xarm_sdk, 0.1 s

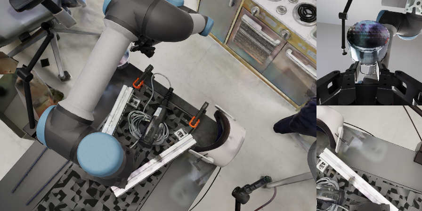R -63 432 107, -34 -73 59, 88 -47 -7, 32. Camera 188 -81 1073, -8 30 -95, 96 27 0
arm.set_servo_cartesian([-62.9, 431.9, 106.6, -7.1, 53.2, -124.1])
arm.set_gripper_position(319)

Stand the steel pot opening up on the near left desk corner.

arm.set_servo_cartesian([-92.2, 431.5, 89.0, -0.3, 48.5, -113.4])
arm.set_gripper_position(0)
